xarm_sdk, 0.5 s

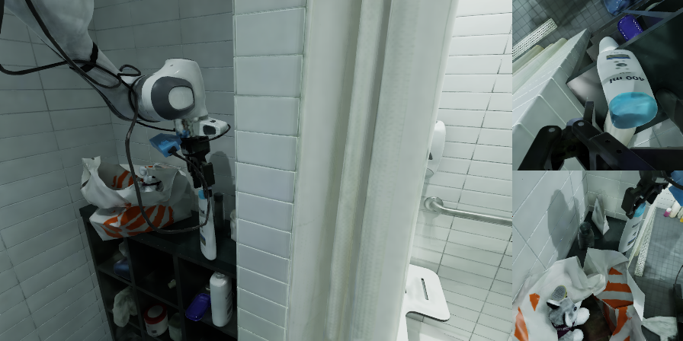R 535 -148 214, 5 -6 -100, 72 70 -1, 74. Camera -66 -422 502, 93 19 -33, 20 -98 1
arm.set_servo_cartesian([535.2, -147.9, 214.1, -179.5, 4.7, 134.3])
arm.set_gripper_position(749)

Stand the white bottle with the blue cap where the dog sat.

arm.set_servo_cartesian([535.9, -151.4, 188.1, -180.2, 5.6, 135.5])
arm.set_gripper_position(746)
